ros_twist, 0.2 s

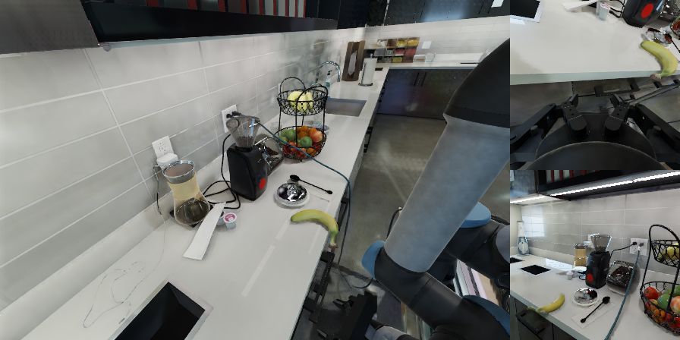R 203 264 7, 61 -35 -71, -26 -94 23, 70. Camera 228 529 607, 43 -72 -55, -88 -47 -7

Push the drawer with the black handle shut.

finished: true
